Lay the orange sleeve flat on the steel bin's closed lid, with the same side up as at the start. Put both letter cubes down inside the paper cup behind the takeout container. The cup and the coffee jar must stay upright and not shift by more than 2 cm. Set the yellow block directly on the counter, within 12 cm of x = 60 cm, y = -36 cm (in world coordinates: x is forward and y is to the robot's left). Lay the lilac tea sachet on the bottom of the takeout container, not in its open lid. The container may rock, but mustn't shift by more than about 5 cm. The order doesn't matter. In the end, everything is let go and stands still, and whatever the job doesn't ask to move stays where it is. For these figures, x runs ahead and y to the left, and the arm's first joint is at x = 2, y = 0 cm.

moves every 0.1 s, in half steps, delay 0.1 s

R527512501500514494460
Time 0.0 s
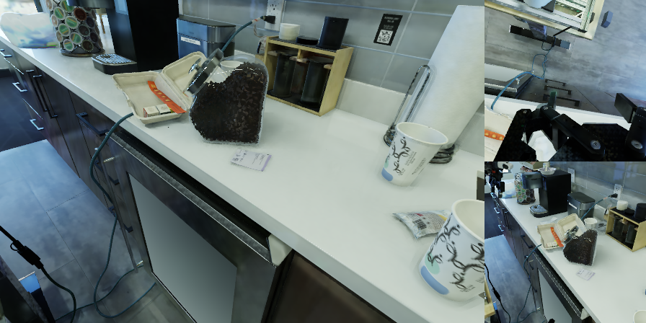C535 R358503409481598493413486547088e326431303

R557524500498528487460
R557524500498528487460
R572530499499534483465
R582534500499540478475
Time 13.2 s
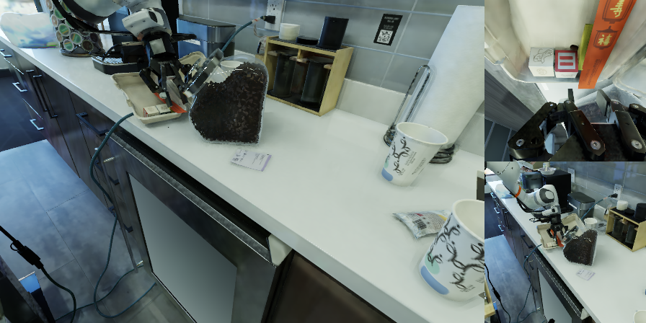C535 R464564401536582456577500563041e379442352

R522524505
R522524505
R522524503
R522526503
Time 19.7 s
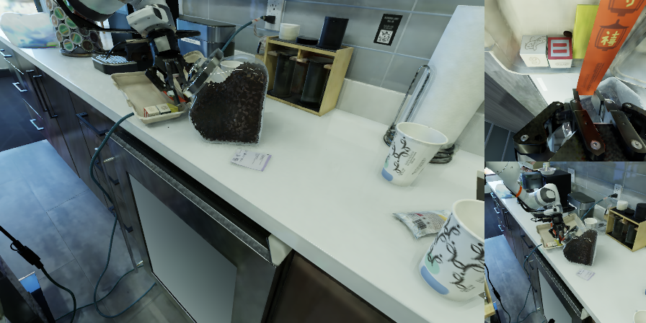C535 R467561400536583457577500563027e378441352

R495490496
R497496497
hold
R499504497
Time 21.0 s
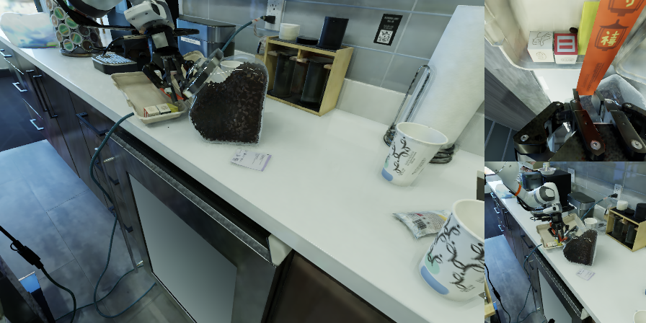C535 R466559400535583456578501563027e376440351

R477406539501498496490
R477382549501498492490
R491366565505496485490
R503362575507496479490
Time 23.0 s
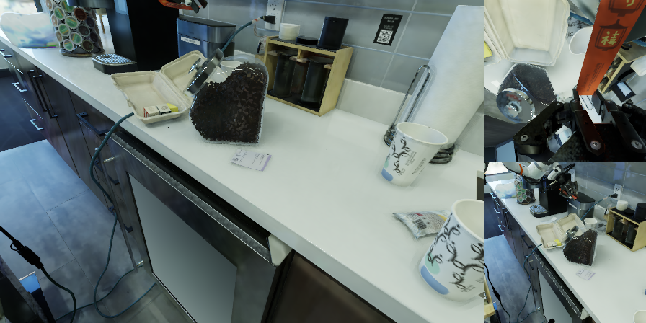C535 R474509455569569479563457564027e373446364

R551512595503504486490
R554520590502504488490
R555522582499504489490
R553520575499504491490
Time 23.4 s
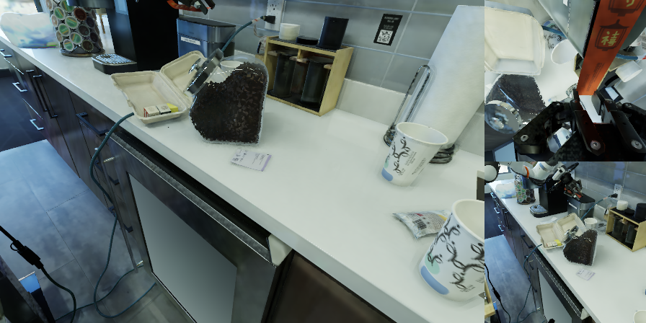C535 R480511466571568481562453563027e378454372

R544516559496502492490
R537514553496502492490
R533510547496502492490
R530508544494502492490
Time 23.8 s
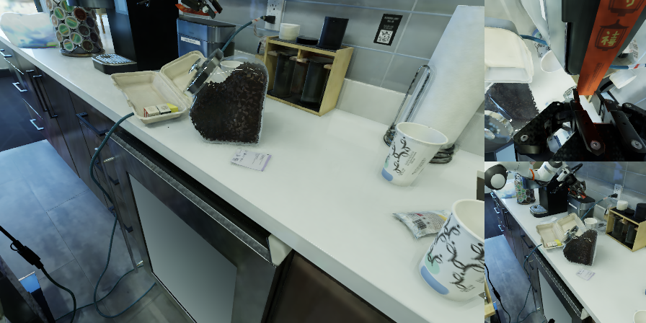C535 R484513472571568480563453562027e381463379

R527510540494500492490
R523512537494500492490
R520512534496500492490
R519510532496500492490
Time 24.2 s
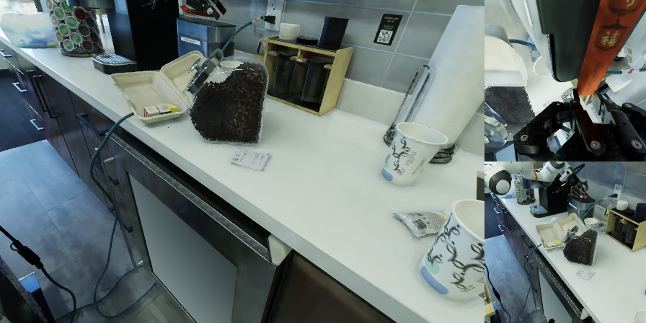C535 R487514476571568480563453562027e382470383

R518508529496500492490
R515506526494502492490
R510506520494502494490e496568537
R504506518496502494490
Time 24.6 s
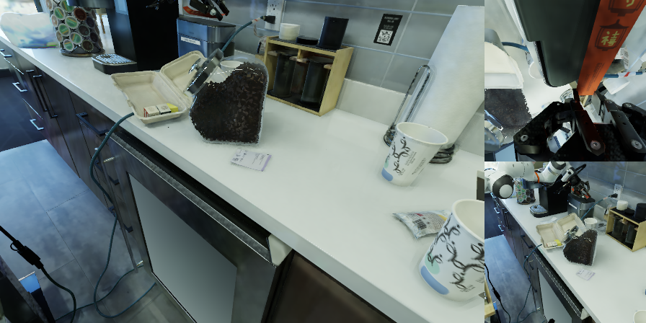C535 R489514477571567480563453562027e383475386

R501508517496500494490
R497508514497500495490
R498506512497500495514
R499502510497500495513
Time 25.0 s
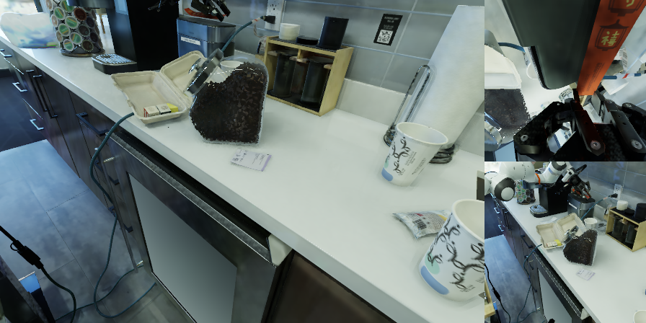C535 R489516479572566479562453563027e382479388

R500496506499500496513
R503492503
R504490499e502506501
R505492497
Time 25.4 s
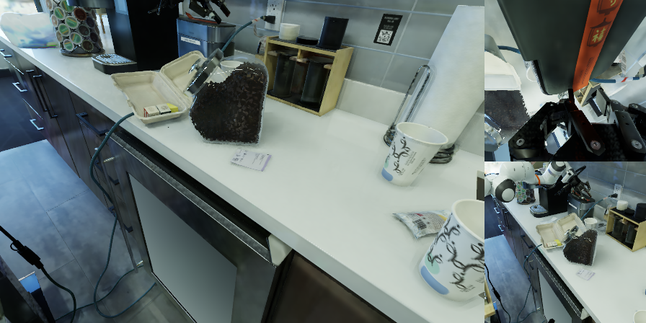C535 R489516480573565479561452563040e382481389

R503496497
hold
R503504499e503502499
R501504498e502502501
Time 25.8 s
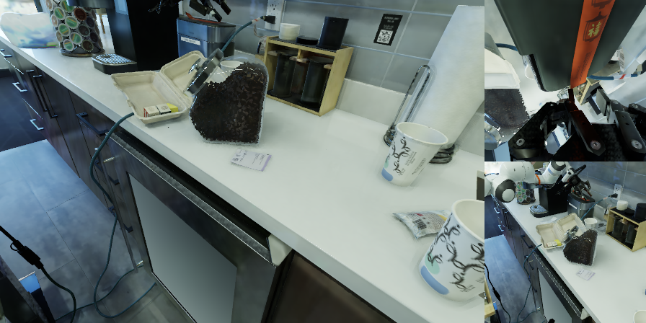C535 R489515480573565479561452563040e382481389

hold
Re499502502
Re497502501
Re497502501
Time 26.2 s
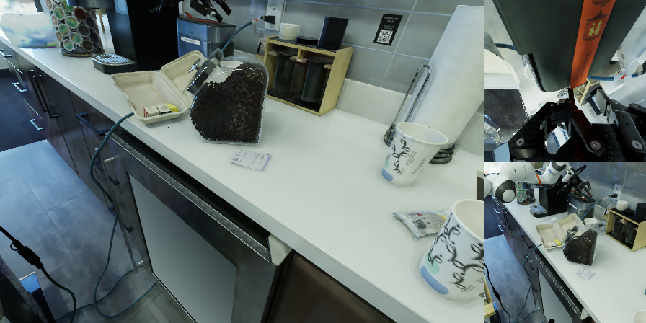C535 R489515480573565479561452563040e382481389

Re497502501
Re497502501
Re497502501
R500496500e497502501
